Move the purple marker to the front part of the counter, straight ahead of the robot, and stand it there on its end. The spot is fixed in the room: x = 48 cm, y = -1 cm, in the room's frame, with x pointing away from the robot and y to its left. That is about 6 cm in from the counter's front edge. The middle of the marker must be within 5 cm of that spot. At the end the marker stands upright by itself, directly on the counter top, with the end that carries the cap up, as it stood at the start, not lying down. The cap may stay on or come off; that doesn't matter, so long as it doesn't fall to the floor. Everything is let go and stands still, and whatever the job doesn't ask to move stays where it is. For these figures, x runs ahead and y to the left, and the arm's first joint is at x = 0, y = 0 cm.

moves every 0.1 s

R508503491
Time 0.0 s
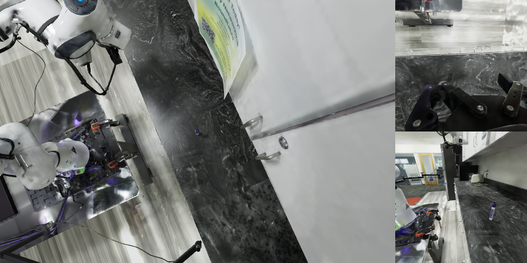C584 R420716350486598514463482591087e346634255

R517506482500501499500
R526510472499502497500
R533513464499502496500
R535515461499502495500
R534515460499502494500
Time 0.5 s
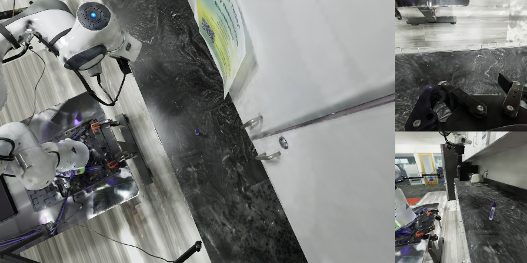C584 R429719341489598514466483592087e347633255

R533514460499502494500
R532513460498502493500
R532512460498502493500
R532512460498503492500
R531512460499503492500
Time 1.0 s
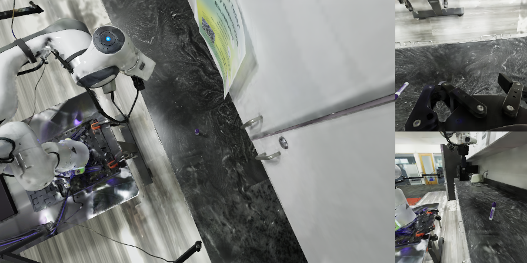C584 R442724328495599512469487594087e348633254

R531512459498503492500
R531512459498503492500
R531511459498503492500
R531512460498503492500
R531512460498503493500
